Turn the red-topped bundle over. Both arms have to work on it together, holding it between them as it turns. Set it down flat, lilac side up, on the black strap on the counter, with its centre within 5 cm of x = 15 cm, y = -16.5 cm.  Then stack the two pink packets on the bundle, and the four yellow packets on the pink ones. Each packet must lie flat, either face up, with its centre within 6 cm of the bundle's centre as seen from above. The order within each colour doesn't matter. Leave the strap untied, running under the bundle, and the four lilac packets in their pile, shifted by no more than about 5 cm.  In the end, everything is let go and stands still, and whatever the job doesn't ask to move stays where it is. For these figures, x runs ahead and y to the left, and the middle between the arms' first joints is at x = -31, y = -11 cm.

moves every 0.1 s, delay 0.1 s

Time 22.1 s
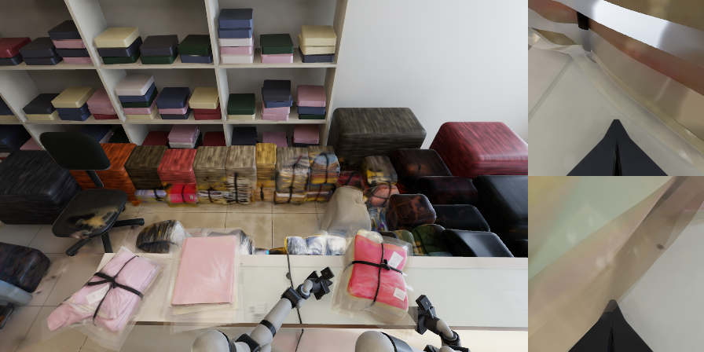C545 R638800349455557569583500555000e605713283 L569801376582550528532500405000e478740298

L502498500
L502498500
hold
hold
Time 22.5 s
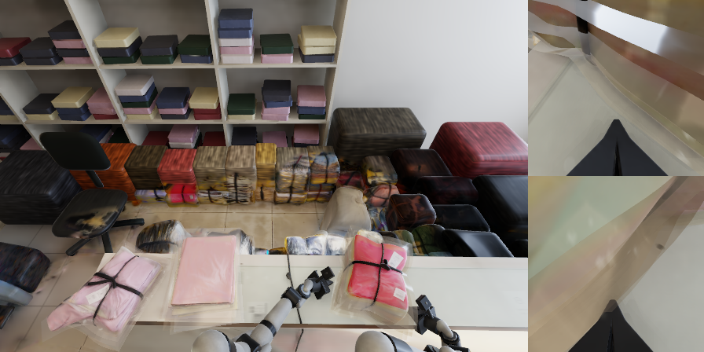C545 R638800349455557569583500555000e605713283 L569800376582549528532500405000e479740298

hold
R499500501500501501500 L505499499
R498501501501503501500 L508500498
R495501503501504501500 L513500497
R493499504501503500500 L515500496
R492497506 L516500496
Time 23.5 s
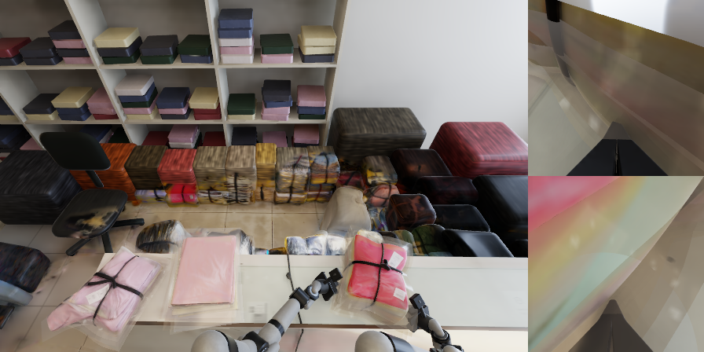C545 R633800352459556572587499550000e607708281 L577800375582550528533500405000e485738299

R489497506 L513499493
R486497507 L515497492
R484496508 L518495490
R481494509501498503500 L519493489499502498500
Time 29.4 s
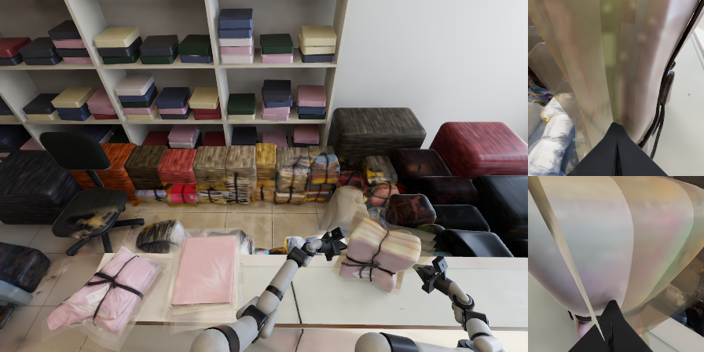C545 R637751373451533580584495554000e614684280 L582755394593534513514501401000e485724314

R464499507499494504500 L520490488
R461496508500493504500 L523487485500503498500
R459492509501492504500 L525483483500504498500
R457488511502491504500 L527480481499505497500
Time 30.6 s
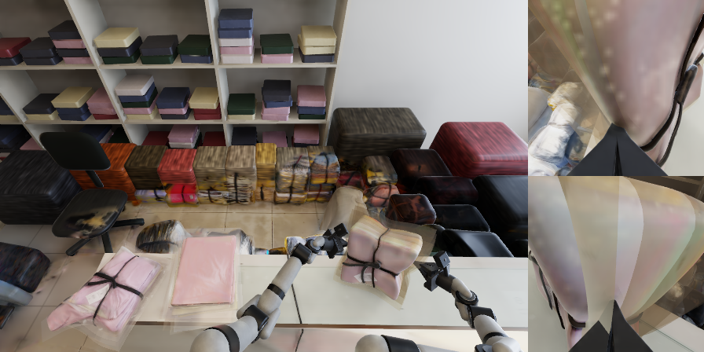C545 R635741371454538580586498551000e614671274 L581750395589542518520498402000e484725313

R449471510504489505500 L516442474503507491500
R442469509505487505500 L508440470503505490500
R430472506505485505500 L495447465504503490500
R422477504505484505500 L487456459503503492500
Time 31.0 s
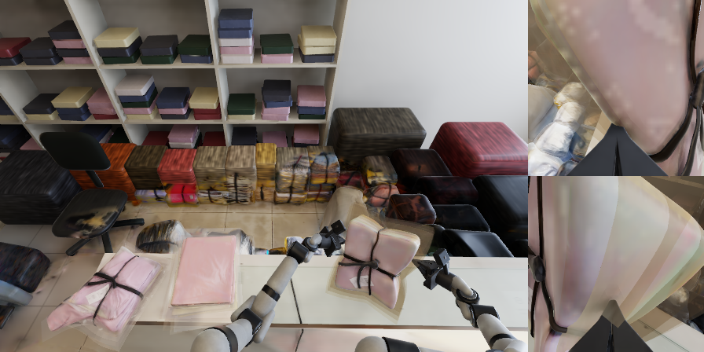C545 R628735369450539578584498554000e614665270 L573740392588541524526500403000e476730309

R412482501504482505500 L477467454502502492500
R407485499504481506500 L472472451501502492500
R402484498505480506500 L468475447501501492500
R398482497506480506500 L465476446501501492500
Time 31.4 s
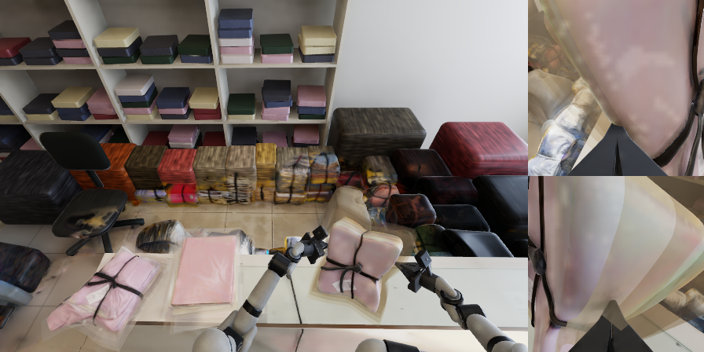C545 R607735365442540571577499564000e613661266 L551738384584541536538502408000e462739298

R395481495506479506500 L464477446501501492500
R393480492505479506500 L464480445500502492500
R395480489505480507500 L468482444500502492500
R396479488505480507500 L471483444500503492500
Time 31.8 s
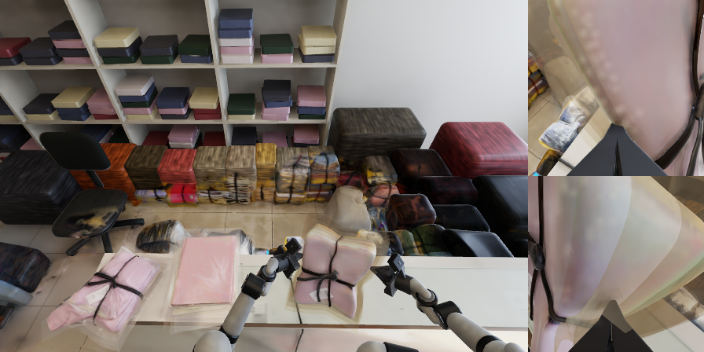C545 R584736361433541562568499573000e612659265 L526736373578540549552504415000e443739284

R400478486505480507500 L475482444500504493500
R393475485506479509500 L466477440499502492500e380332507
R388473483506480510500 L463476440497500490500e408330501
R380472483505481510500 L457478448495495491500e441346491
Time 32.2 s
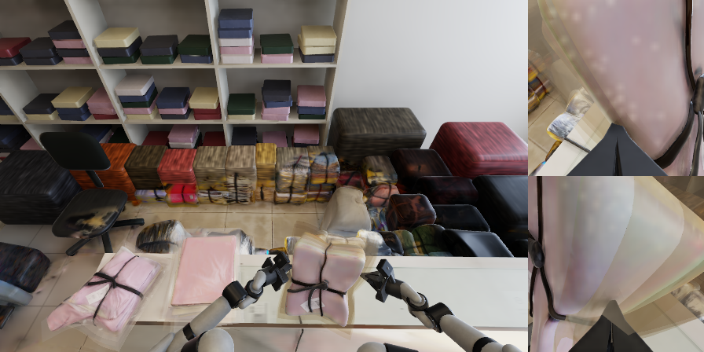C545 R578737356429542557562498579000e612658264 L519738359581538545547506412000e418720283

R384476480505483509500 L461478465497492494500e470391486
R500500500500500500500 L500500500500500500500
R500500500500500500500 L500500500500500500500
R481498493500495503500 L489510502500497503500
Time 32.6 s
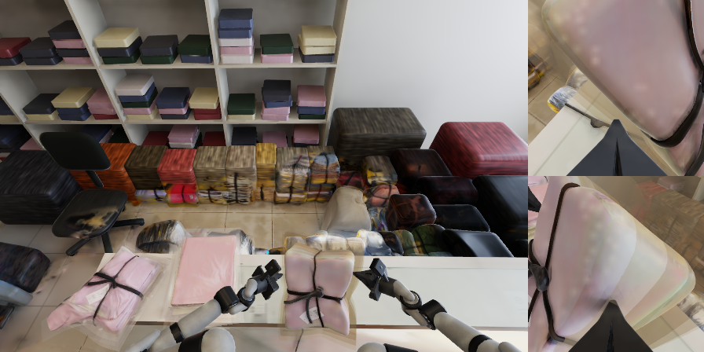C545 R571736356428541555560498580000e612659265 L514743359577544546549505413000e411710282

R488497497500496502500 L479522508498495507500
R504501500 L493503501
R506501500 L496499501e497489504
R506501500 L496499501e497489504
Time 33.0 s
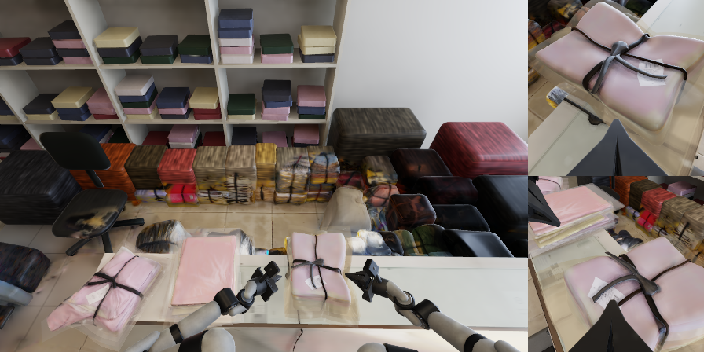C545 R566735356424538552556499583000e612659265 L510750361573549548552506415000e411709282

R506501500 L494499503
R505500500 L495500504
R504500500 L498502500
R502500500 L499502500
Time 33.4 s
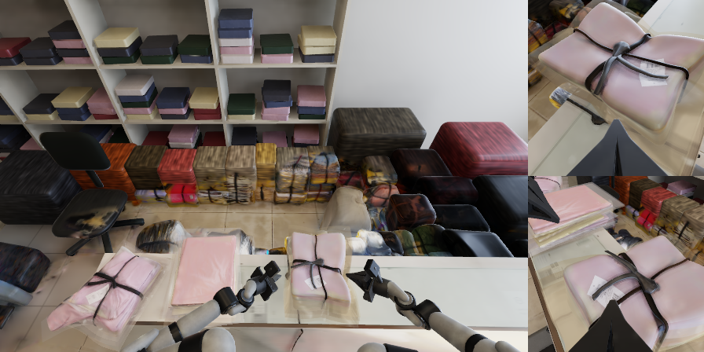C545 R566735356424538553556499583000e612659265 L509749361572549549552508415000e410708283

hold
hold
hold
hold
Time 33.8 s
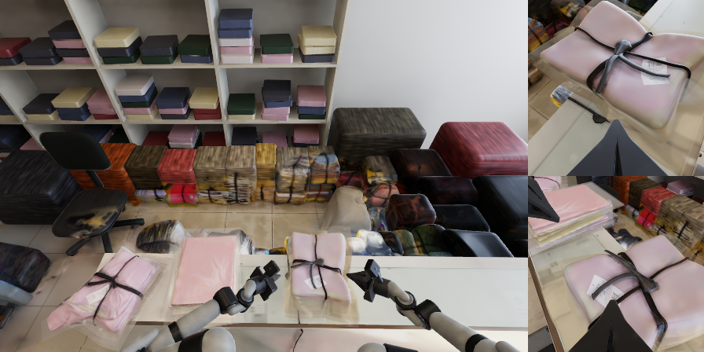C545 R567735356424539552556499583000e612659265 L509749362572550549553508415000e410707283

hold
hold
hold
hold
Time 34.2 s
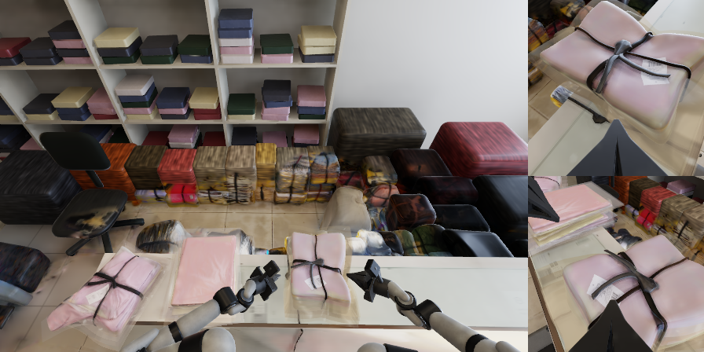C545 R567735356424539552556499583000e612659265 L509749362572550549553508415000e410707283

hold
hold
hold
hold
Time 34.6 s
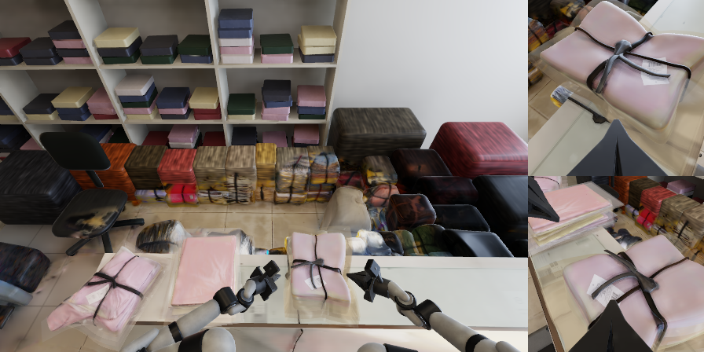C545 R567735356424539552557499582000e612659265 L509749362572550549553508415000e410707283

hold
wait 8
R507504505 L500501506
R514507509500501499500 L500503513500501500500
R527515521499503499500 L501507528500502499500
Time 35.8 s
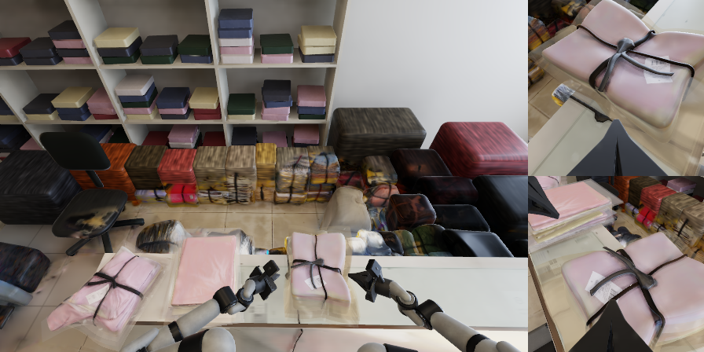C545 R571737357426541554558498582000e612661267 L508751364571551549553507416000e412708285

R532523527498503499500 L503510539499504498500e516511522
R536532533498504498500 L503513547500504499500e521514526
R531536533497504498500 L505513548501504499500
R522540533496504499500 L509518542500504497500
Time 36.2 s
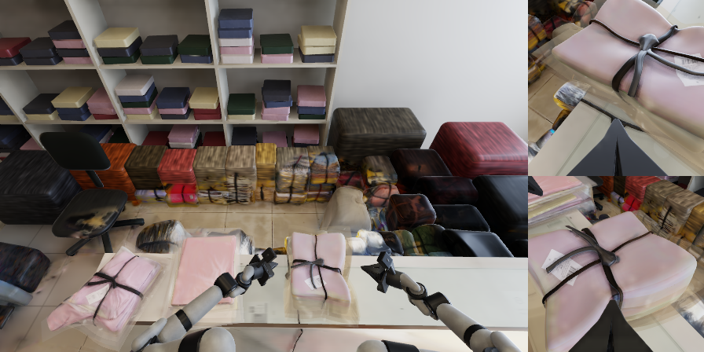C545 R588746370431545557563497578000e613669275 L508758381574551545549505413000e419713292

R517541532496504499500 L509521539499504498500
R509544530497503499500 L509522537499504498500
R504546530497503498500 L510521535500504498500
R494549528497503499500 L512527529500503498500
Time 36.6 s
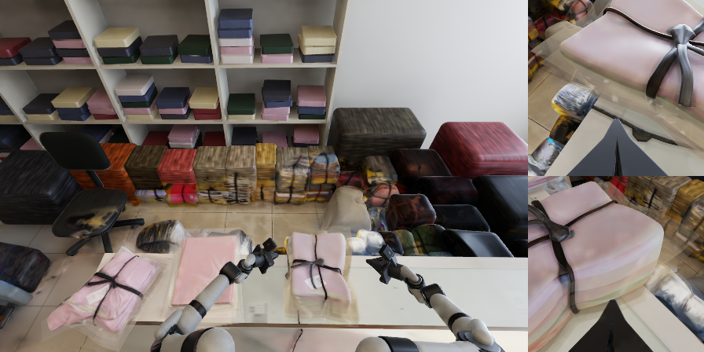C545 R598762383438550560568497573000e610684286 L509770396576551540545502411000e431720301

R488549529497502500500 L516530526500503498500
R482545524 L519529520500503498500
R479541519498500501500 L519526515
R481531512 L517516509
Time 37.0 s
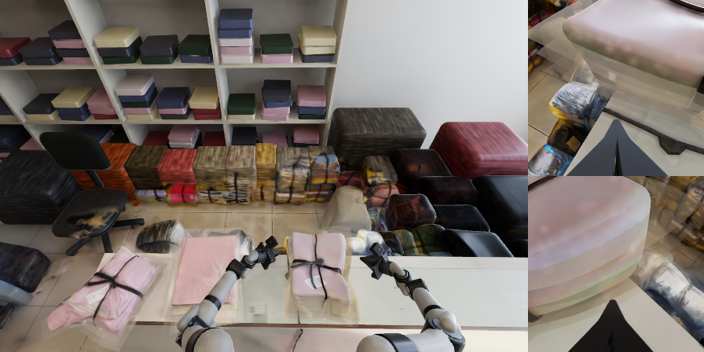C545 R596778394441553560570498571000e603698296 L513783404578550538543502410000e443724307

R484521508500500501500 L513509506
R485511504 L512503503
R485507502 L513502501
R485504502 L515500500
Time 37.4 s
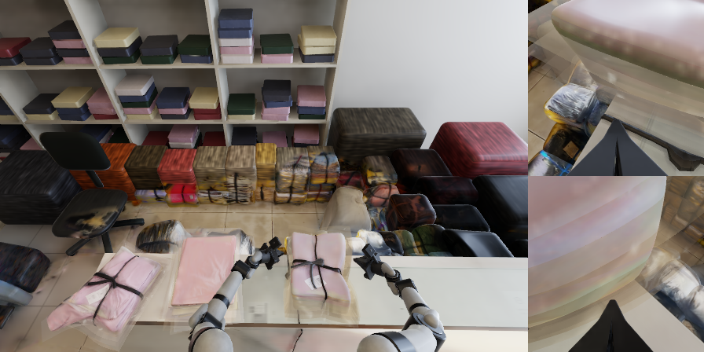C545 R593784396441554560571498571000e598703300 L517787405578550538543501410000e450726309

R483502502 L514499499
R482500503 L512499499
R484501503 L512500499
R487500503 L513500498
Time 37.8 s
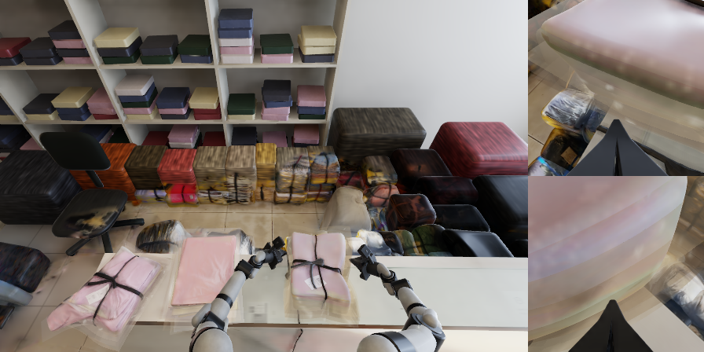C545 R588785395440554560570499571000e598703300 L520786405579548538543502410000e452726310

R487499503 L512501498
R489498503 L509502498
R491499502 L508502498
R493499502 L506503498
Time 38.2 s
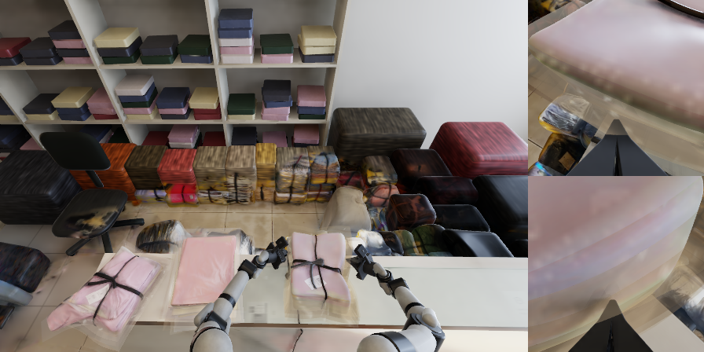C545 R585785396440553560570499571000e598703300 L524785405579548538543502410000e453726310

R495499502 L504503499
R497499502 L502503499
R497499502 L501503499
R497499502 L501502499
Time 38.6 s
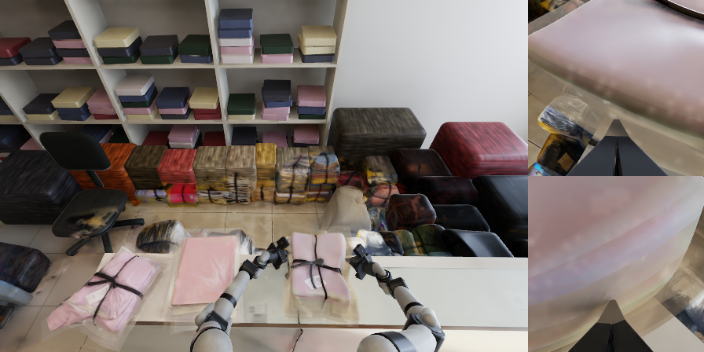C545 R585785396440553560570499571000e598703300 L524786405579548538542502409000e454726310

R497499502 L502502499
R498499501 L502501499
R498500501
R498500500
hold
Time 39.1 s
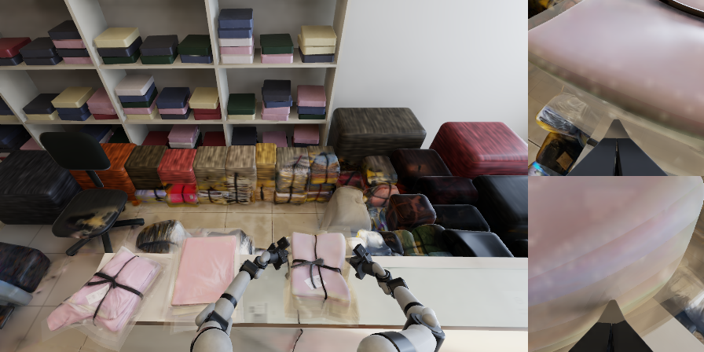C545 R584785397440553560570498571000e598703300 L524786405579549538543501409000e454726310

hold
R498500500
hold
R492499501 L506500499
R486498502 L512498498
R481495502499498500500 L517493497500499500500
R476491503500496501500 L520488495
R473481502501495503500 L523476491501500498500
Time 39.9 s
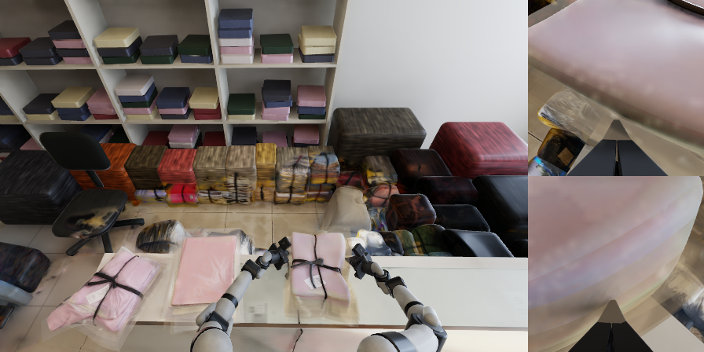C545 R584785397444556561572498569000e599700299 L525787405575553541546503411000e453726310

R470472500502494504500 L526464489501500496500
R469462500504492505500 L526455486502502494500
R470458501506491507500 L527449484504504492500
R468453495507490508500 L527444479505504490500
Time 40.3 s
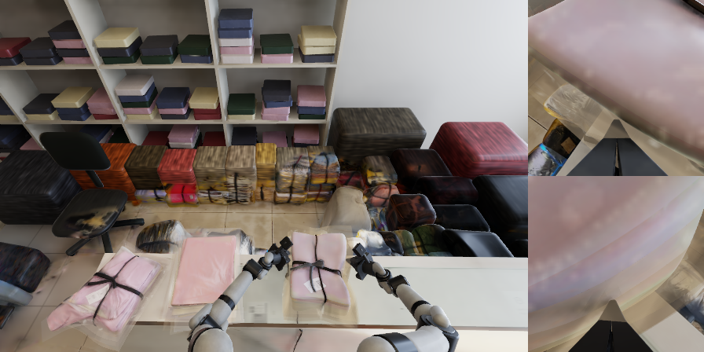C545 R584779393442557559571499571000e603694295 L525779401572554544551503414000e446726307

R467448490507489509500 L527441473504504490500
R467444485508490510500 L527439466504506490500
R466445480508490510500 L527438461505507489500
R464445474508490510500 L526440455504507489500
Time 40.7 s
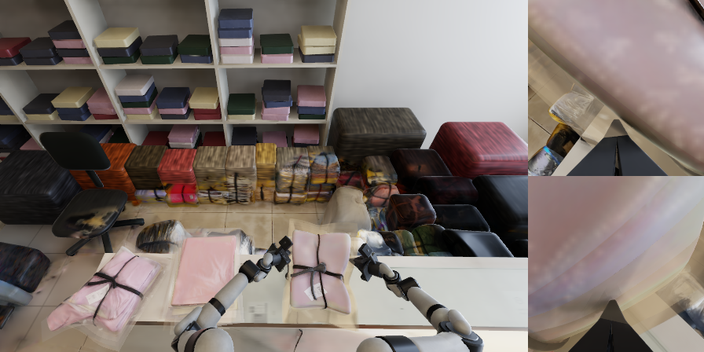C545 R583765384436551558567499574000e609683287 L524763393573550547552504415000e436725301

R463446470508490510500 L526443450503507489500
R462449466508490510500 L525446445503508488500e479498479
R461450463509490510500 L525448441503509488500e479497478
R460453466509491510500 L525453442502509488500
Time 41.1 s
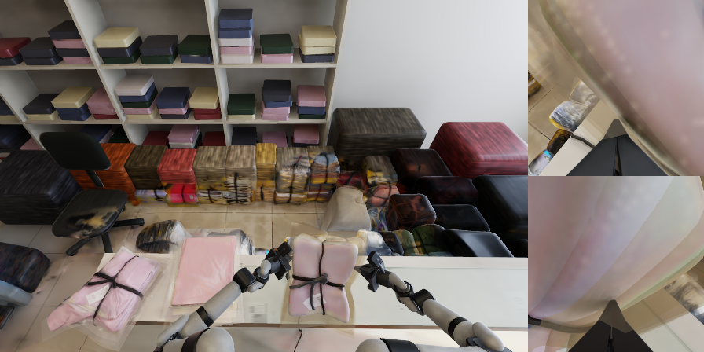C545 R581753368432546558565500576000e613671276 L523750377575545549552506415000e426722294

R459454469508491510500 L524454445501509489500
R458452473508490509500 L524454448500509489500
R458449474508490509500 L524452449500509489500e483477495
R458452479508490508500 L524453454500508490500e484474500
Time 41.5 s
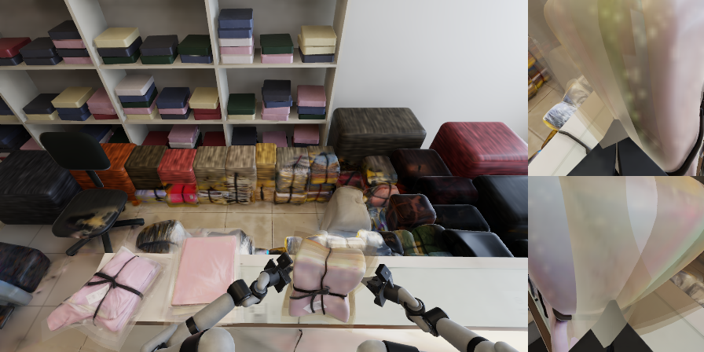C545 R580743354432542559566501575000e612661265 L522741363576543548551506414000e418716288

R457456482507489507500 L523454459501509490500
R456460488507488507500 L523455467502508490500
R455462490506488507500 L522457470501508489500e491459510
R449469492506487507500 L516460473501507489500
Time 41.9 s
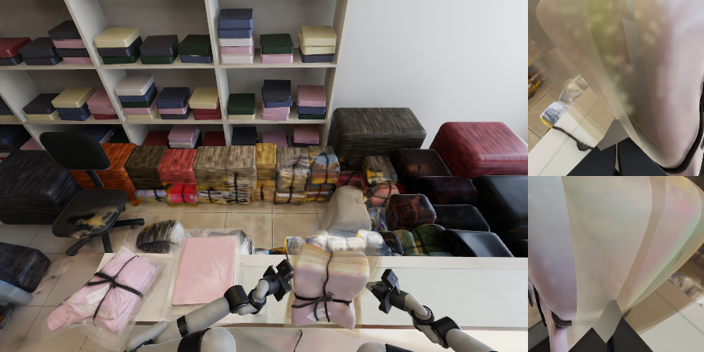C545 R580735348432541561567499575000e611654258 L521736355577544547550505414000e412703288

R442475492505486507500 L510463478502505490500
R435481494504484507500 L503468480502503491500
R434483496504484507500 L502468480502504490500
R432482499505485507500 L500467484503503490500
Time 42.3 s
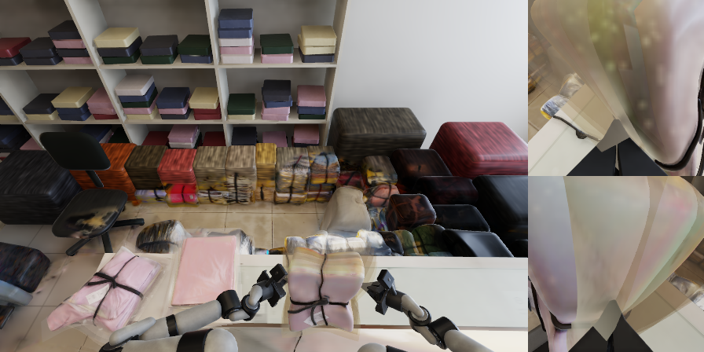C545 R572734347429541558563499578000e610653257 L513735351575545549553504415000e408687285

R431482499504485507500 L500467486503503490500
R434483499504485507500 L503468487503503490500
R437483498504485507500 L506469488504504490500
R444486498504486507500 L513474488504505489500
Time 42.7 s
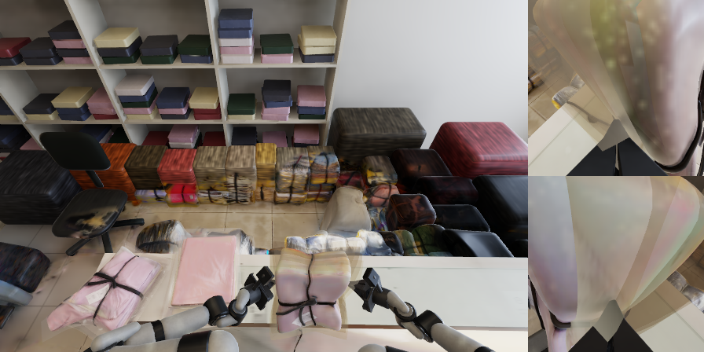C545 R562735349426541554559499581000e611655260 L503734350572545554558505419000e406675280

R449489496504487507500 L518479488503506489500
R455494496504488507500 L524485489503508490500e504498506
R459498494504489507500 L527488489503509490500e506501510
R462497495504490507500 L530484494505509491500
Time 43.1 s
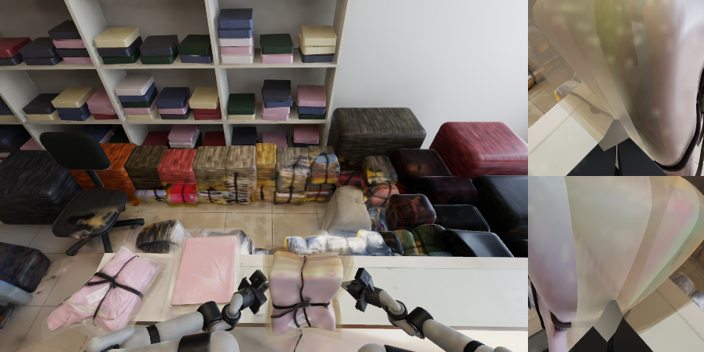C545 R558739349425541551556499583000e612658263 L499741347571546553559502419000e406673278

R464495496505491507500 L533478497506509489500
R464495495504490507500 L532480494505508489500
R464494495504490508500 L532481493504508489500
R464492496504491508500 L532480494504509489500e505504512
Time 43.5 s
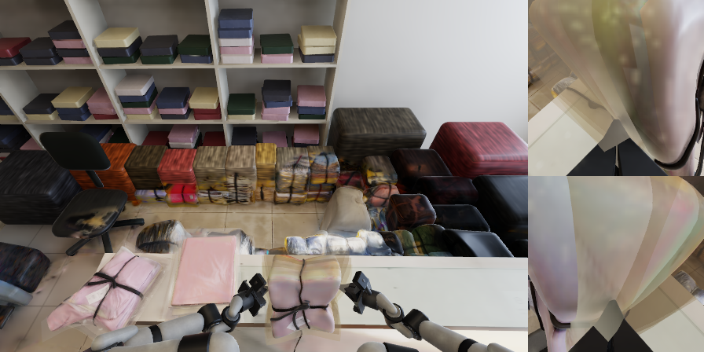C545 R558744349425541552556499583000e612662266 L499744348572545553558503418000e407675280

R464491498504491507500 L532480495504509489500e506503513
R464490504504491507500 L531478503505508490500
R466490510504491507500 L532477508505508490500
R467491515504492507500 L531479513504508490500
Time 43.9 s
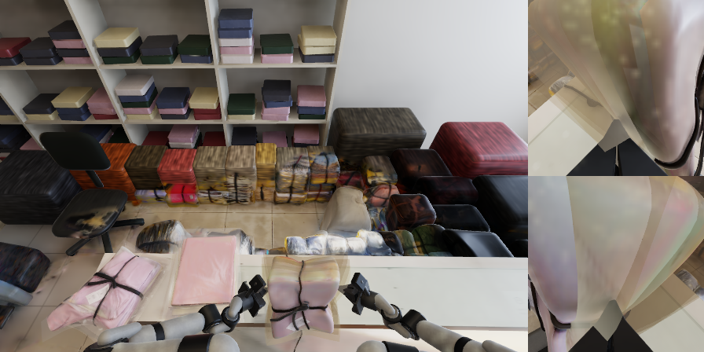C545 R558747351425541552556498583000e613665269 L499748351573545552556504417000e408677283

R467493517503492507500 L530483514503507490500
R468496520503492507500 L529486517503507490500
R469497522503492507500 L528488519503507490500
R469500526502492506500 L525493523502506491500
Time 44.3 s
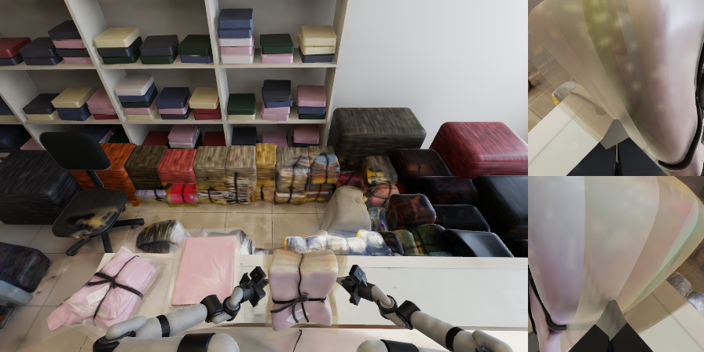C545 R559750362425539554558497582000e613671276 L500750361575542551555505416000e410682288

R469504528501492506500 L523499526501505493500
R470509530501493505500e494533525 L523505527500504494500
R472514529499494503500 L522509527499504495500
R474519525498494502500 L522513523498504496500
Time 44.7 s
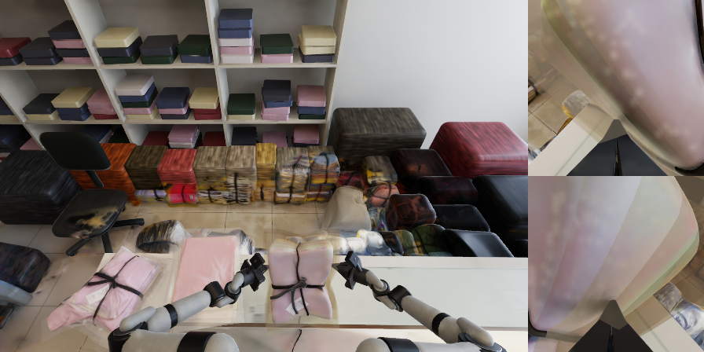C545 R558753378425538555558496582000e611680284 L499753377575540553556506417000e414689295

R476520523498494501500 L522517520498504497500
R477524521497494500500 L522521518497504497500
R477527519497494500500 L521525516496504498500
R477528514496495500500 L521527510496504499500
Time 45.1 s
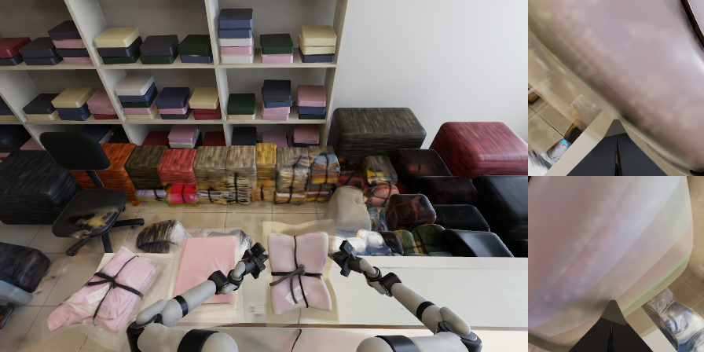C545 R558760391426540554558495582000e606689292 L499760390573541555558505419000e420697301

R479529510495496499500 L521528506496504499500
R480527504495495498500 L521525500495504499500
R481524500495495498500 L520522496495503500500
R482517500496495499500 L520513497497503499500
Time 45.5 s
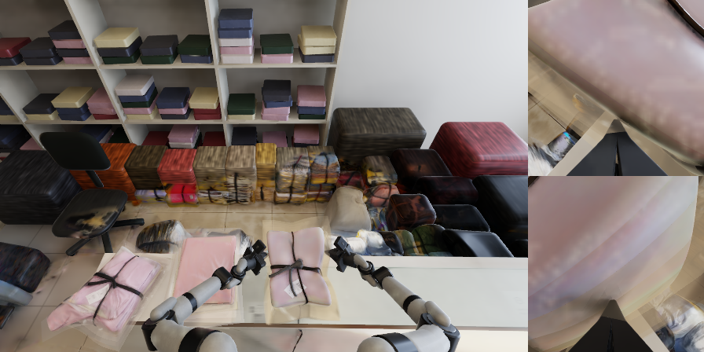C545 R558771396430548552558497581000e601696298 L499772394570547553559503419000e425704305

R483508504498496500500 L519504502499502498500
R483505504498496500500 L518501504500502498500
R484505504498497500500 L517501503500502498500
R485505503499497500500 L515500503500502498500
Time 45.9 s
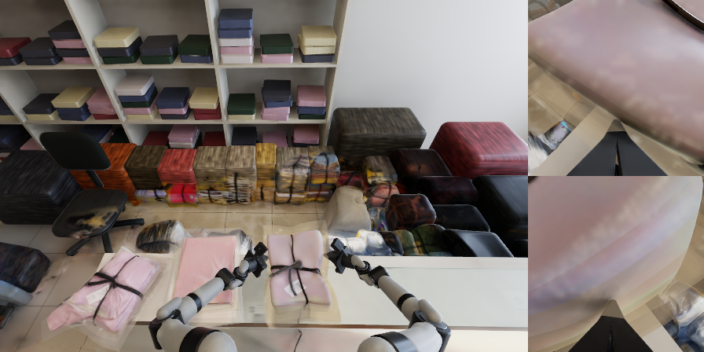C545 R559776397432553550559499581000e599698301 L499778396568550554561503421000e428706306

R487504504500497500500 L513500502500502498500
R489504504500497501500 L512500502500503498500
R491505504499497501500 L509500502500502498500
R496505504500497502500 L506500502501502497500
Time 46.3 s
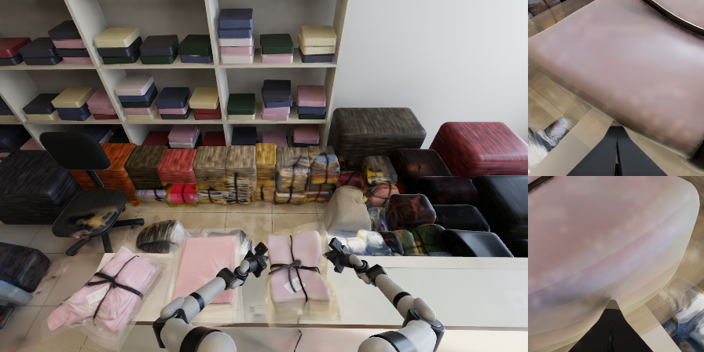C545 R558778399433555549558498581000e596700303 L499781397567552553561502421000e430708307

R501506504500497502500 L501501502501502497500
R503507504 L497505501
R505509503 L494507501
R504508500 L496504501
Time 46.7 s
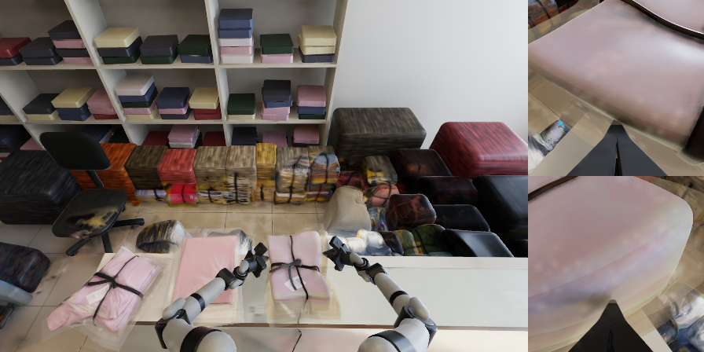C545 R559780401430553548556499583000e594702304 L498783397570550551559501419000e431709307

R503506498 L499499502
R501502498 L501496502
R502502499 L501496502
R502502498 L500496502
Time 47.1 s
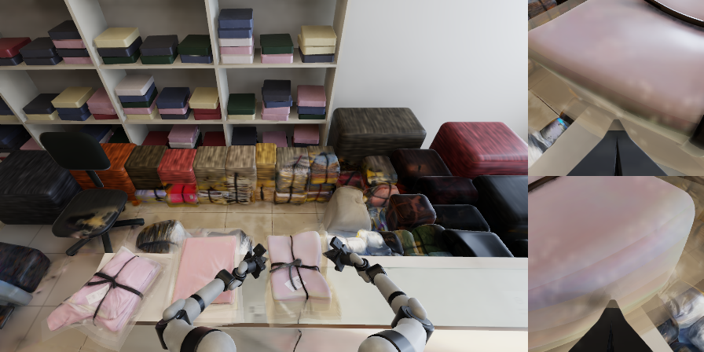C545 R559781401430553548556499583000e593704305 L498783397569550551559501419000e431710307

R502502498 L500496502
R502502499 L500498502
R502501499
hold
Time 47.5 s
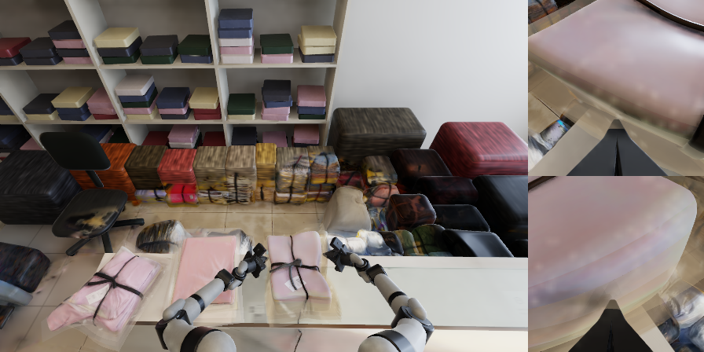C545 R560781401430554547556499583000e593704305 L498783397570550552559501419000e431710307

hold
hold
hold
hold
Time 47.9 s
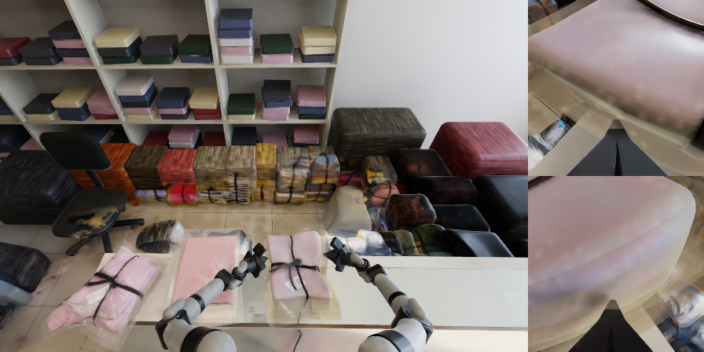C545 R560781401430554547556499583000e593704305 L498783397570549552559501419000e431710307

hold
hold
hold
hold
hold
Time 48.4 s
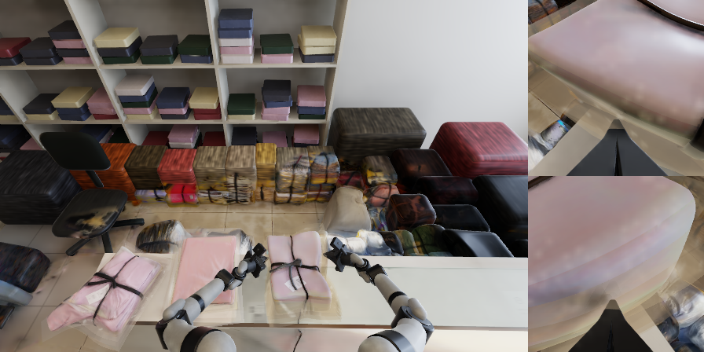C545 R560781401430554547556499583000e593704305 L498783397570549552559501419000e431710307

hold
hold
hold
hold
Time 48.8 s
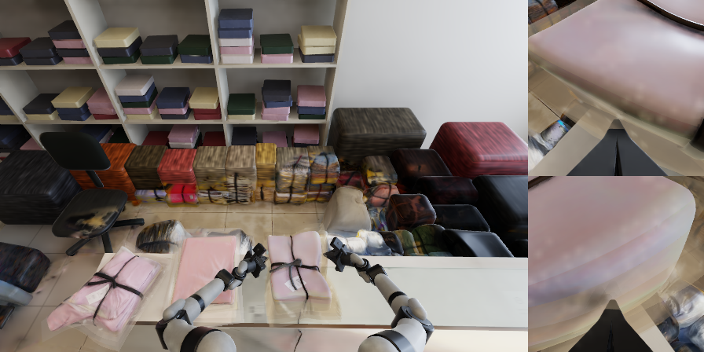C545 R560781401430554547556499583000e593704305 L498783397570549552559501419000e431710307

hold
hold
hold
hold
hold
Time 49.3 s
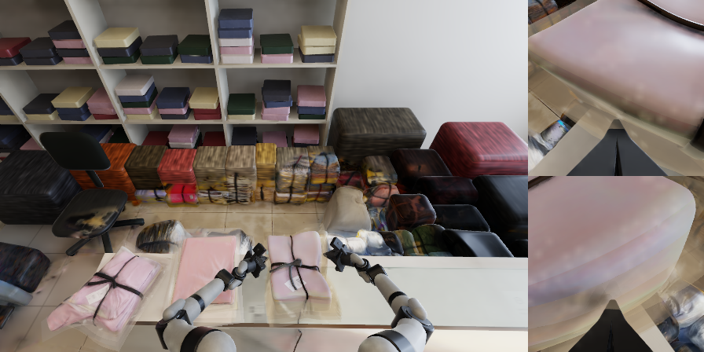C545 R560781401430554547556499583000e593704305 L498783397570549552559501419000e431710307

hold
hold
hold
hold
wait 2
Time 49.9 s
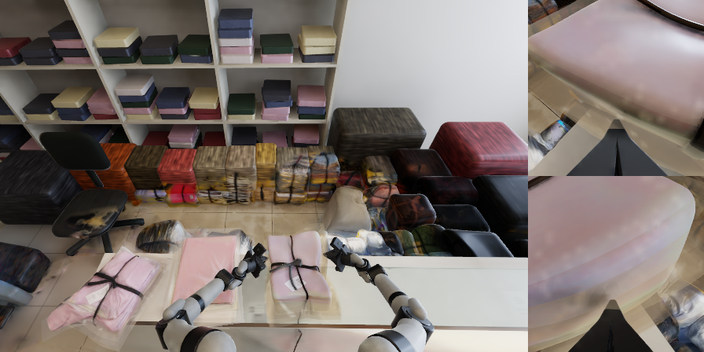C545 R560781401430554547556499583000e593704305 L498783397570549552559501419000e431710307

hold
hold
hold
hold
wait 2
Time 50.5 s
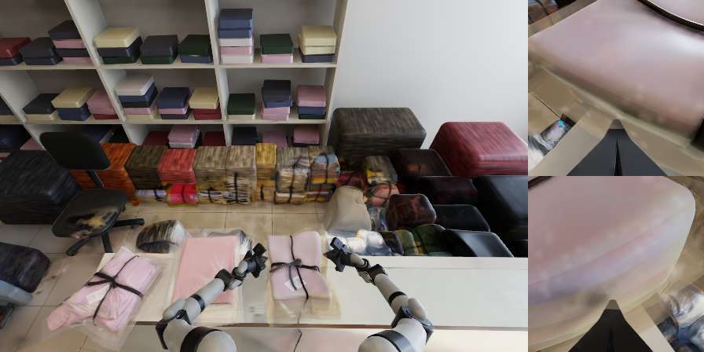C545 R560781401430554547556499583000e593704305 L498783397570549552559501419000e431710307

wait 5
R510496500 L494497499
R519492500 L489495498
R520475495496505503500 L475488495
R517461490492509507500 L465481493499498501500
